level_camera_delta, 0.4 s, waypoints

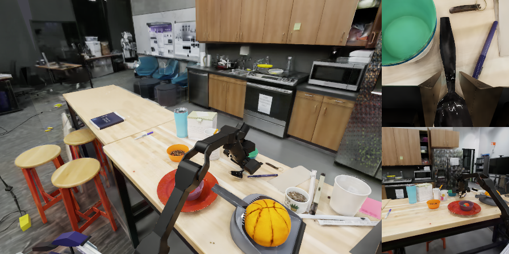R 232 585 742, 42 89 21, 47 -2 -88, 27. Camera 613, -2 44 90, 100 4 0

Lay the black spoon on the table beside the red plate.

R503503500500500500473
